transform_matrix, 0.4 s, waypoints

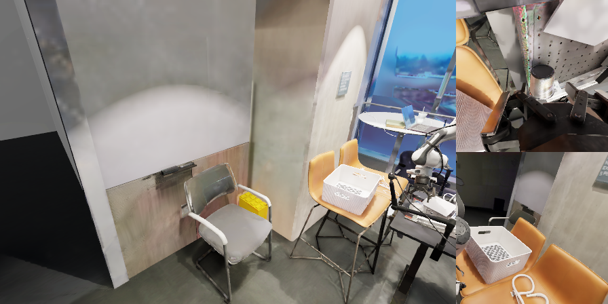R 261 13 60, -23 47 -85, -97 -1 26, 84. Camera 144 1766 990, 69 -58 -42, -64 -76 0
matrix: -0.115 -0.966 -0.231 0.261 -0.882 -0.008 0.472 0.013 -0.458 0.258 -0.851 0.060; gripper: 0.084

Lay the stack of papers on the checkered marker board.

matrix: -0.220 -0.905 -0.364 0.280 -0.935 0.090 0.343 -0.021 -0.277 0.416 -0.866 0.100; gripper: 0.073
